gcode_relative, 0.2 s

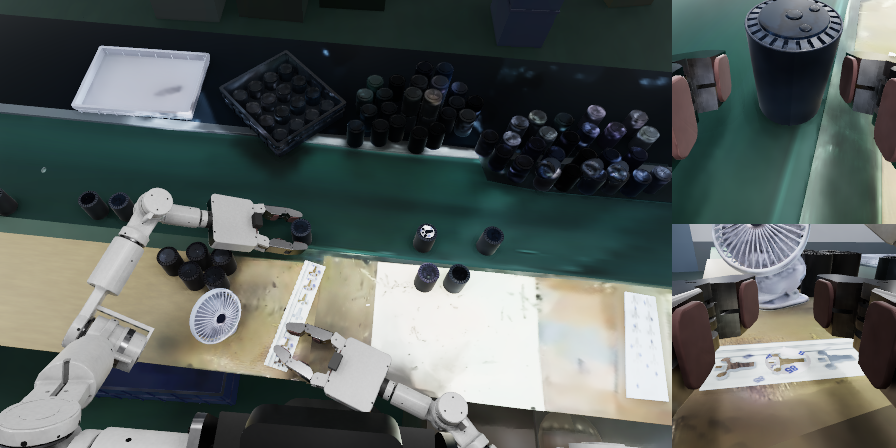R 328 143 61, 37 93 -6, 93 -37 -3, 55. L 666 144 30, 22 -82 -53, -97 -25 -3, 100. Camera 19 -8 1278, 48 3 -88, 8 -100 1

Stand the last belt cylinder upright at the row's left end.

T1 G91 G1 X0.0 Y0.0 Z0.0 A0.0 B0.0 C0.0 S56.8
T2 G91 G1 X0.2 Y0.0 Z0.7 A0.0 B0.0 C0.0 S60.1
